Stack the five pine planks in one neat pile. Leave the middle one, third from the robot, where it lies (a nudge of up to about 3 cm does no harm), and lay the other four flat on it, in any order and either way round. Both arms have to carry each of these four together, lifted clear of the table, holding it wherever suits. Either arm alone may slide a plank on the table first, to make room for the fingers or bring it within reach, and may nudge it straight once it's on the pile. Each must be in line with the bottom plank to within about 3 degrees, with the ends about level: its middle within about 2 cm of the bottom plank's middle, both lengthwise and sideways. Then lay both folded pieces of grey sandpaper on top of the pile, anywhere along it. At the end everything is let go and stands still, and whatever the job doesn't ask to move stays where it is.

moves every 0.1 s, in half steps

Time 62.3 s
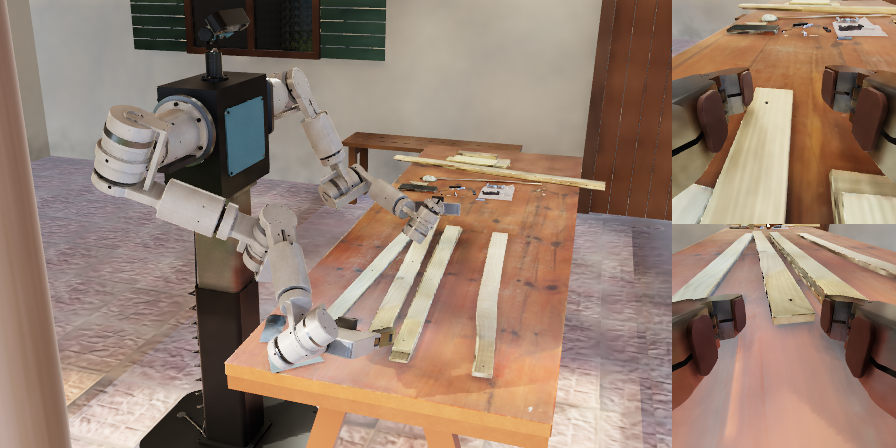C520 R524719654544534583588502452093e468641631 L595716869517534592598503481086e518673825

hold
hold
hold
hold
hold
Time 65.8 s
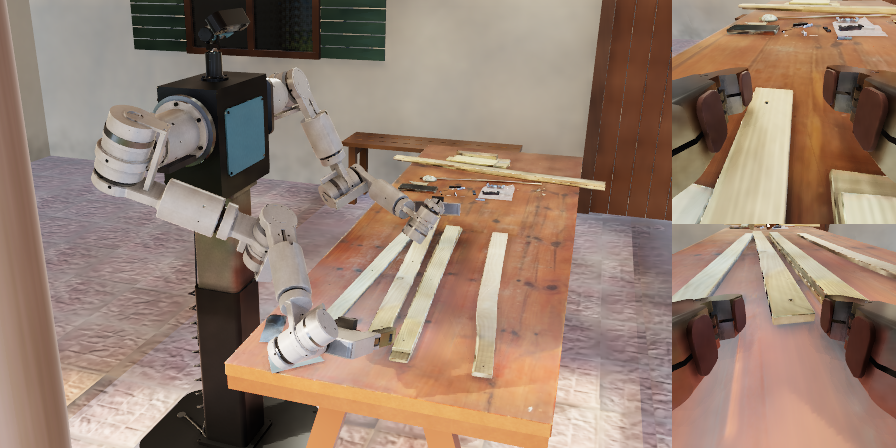C520 R524719654544534583588502452093e468641631 L595716869517534592598503481087e518673825

hold
hold
hold
hold
hold
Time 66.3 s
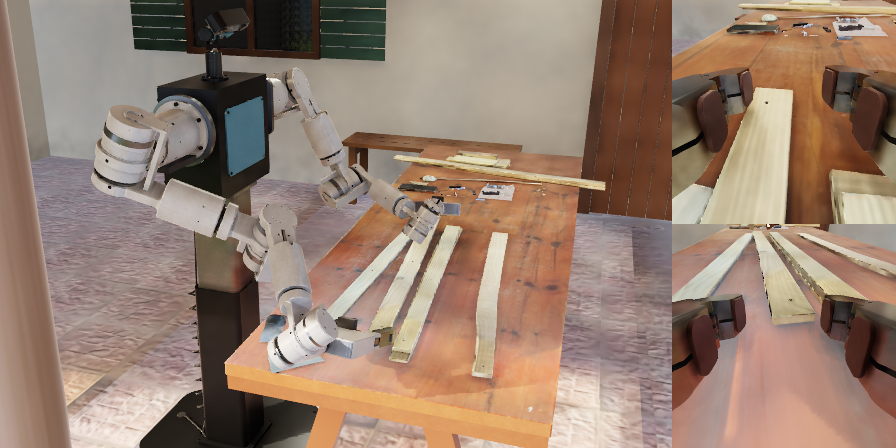C520 R524719654544534583588502452093e468641631 L595716869517534592598503481086e518673825

hold
hold
hold
hold
hold
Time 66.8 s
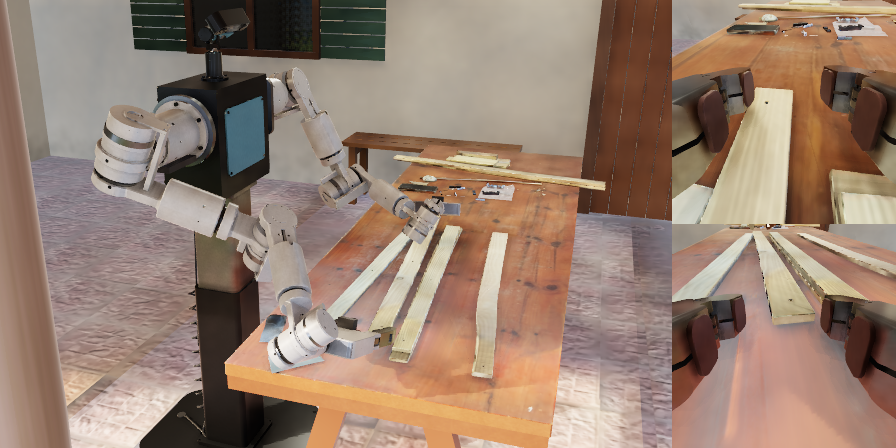C520 R524719654544534583588502452093e468641631 L595716869517534592598503481085e518673825

L500500500501500502505
hold
hold
hold
hold
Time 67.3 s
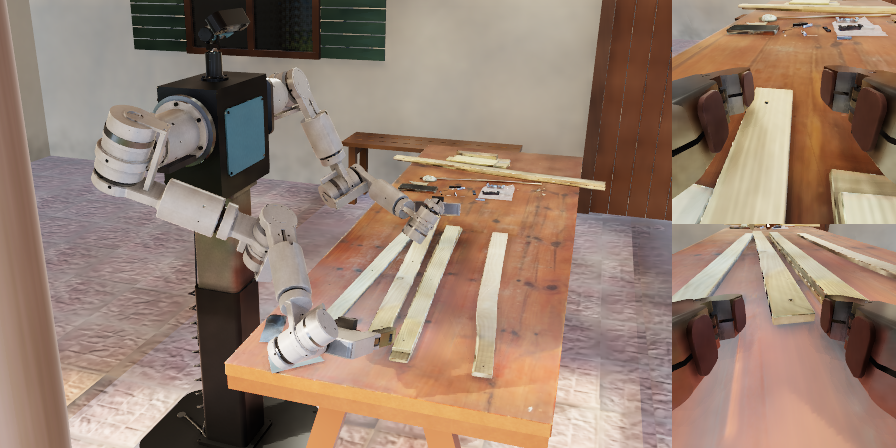C520 R524719654544534583588502452093e468641631 L595716869517534592598503481086e518673825

hold
hold
hold
hold
hold
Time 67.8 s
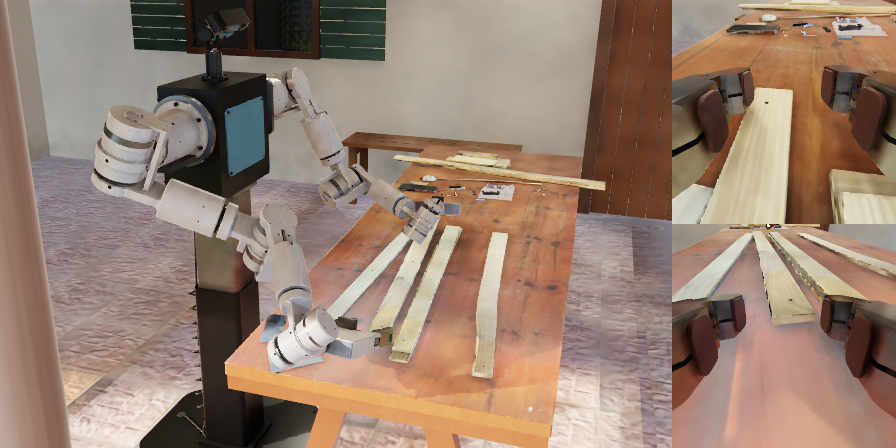C520 R524719654544534583588502452093e468641631 L595716869517534592598503481085e518673825

hold
hold
hold
hold
hold
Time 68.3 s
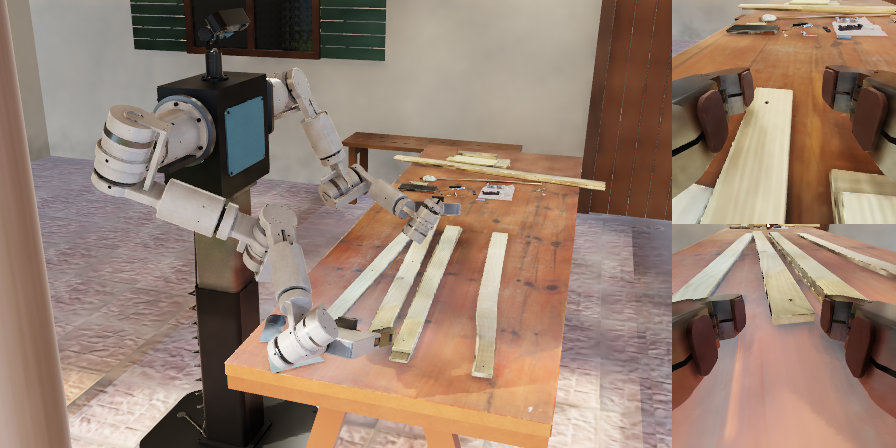C520 R524719654544534583588502452093e468641631 L595716869517534592598503481084e518673825

hold
hold
R502500506
R502500512
R504502518
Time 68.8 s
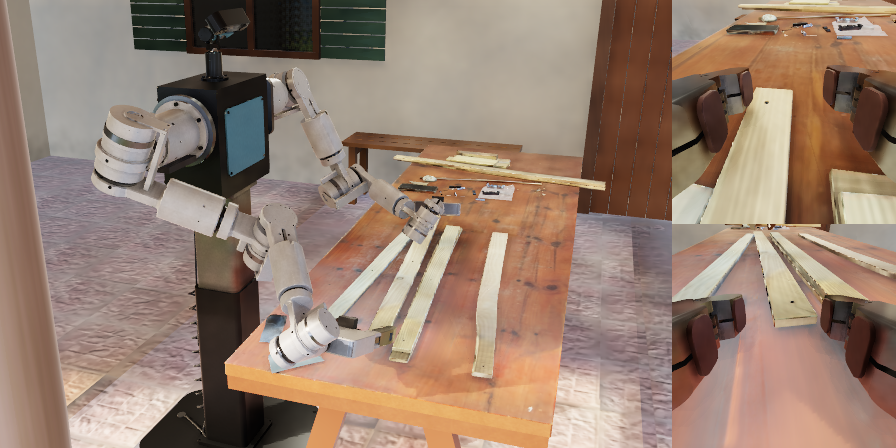C520 R524719655544534583588502453093e468641632 L595716869517534592598503481086e518673825

R506500523
R505500524
R504500522
R497500516
R489500510501498502500
